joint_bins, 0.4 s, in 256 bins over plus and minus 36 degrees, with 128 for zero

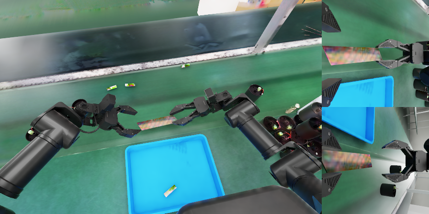R joints -27 -29 27 -70 -16 -3 79, 475 -55 68, -5 93 -37, 100 6 0, 44. L joints -64 58 -76 -93 41 14 -53, 467 114 108, 4 -75 -66, -100 -5 0, 87. Camera 142 73 784, 49 -10 -87, -19 -98 0

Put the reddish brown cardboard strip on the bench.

117 137 122 141 130 142 98 0 128 128 128 128 128 128 128 209
